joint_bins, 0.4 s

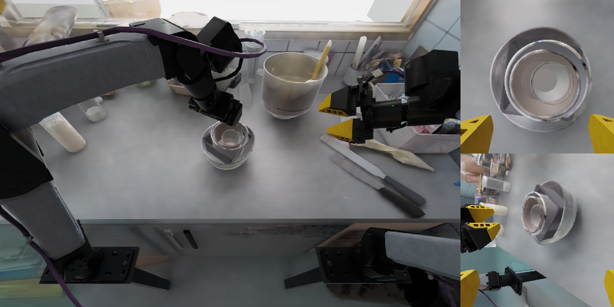R joints -8 69 60 -52 -55 14, 276 -243 254, 39 77 -50, 10 -57 -81, 92. L joints -48 107 105 -61 -9 -16, 323 22 227, 42 -24 -88, -50 -87 0, 68. Camera -75 1 568, 61 -1 -79, 0 -100 1

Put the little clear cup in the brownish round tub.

128 128 128 128 128 128 255 129 126 128 127 129 128 186
